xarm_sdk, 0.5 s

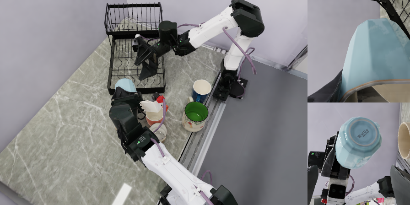R 325 -24 260, 43 90 -7, -8 -4 -100, 87. L 319 107 289, 49 -86 -17, -31 1 -95, 14. Camera 32 390 862, 25 -44 -86, -88 -47 -1
right.set_servo_cartesian([325.1, -24.4, 260.1, -94.0, 3.0, -25.6])
right.set_gripper_position(844)
left.set_servo_cartesian([319.1, 107.0, 288.9, -100.0, -15.5, -147.7])
left.set_gripper_position(135)

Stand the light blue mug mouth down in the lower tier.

right.set_servo_cartesian([334.9, -18.5, 282.3, -91.0, 0.9, -24.7])
left.set_servo_cartesian([305.5, 112.4, 322.2, -90.8, -0.8, -159.1])
left.set_gripper_position(0)
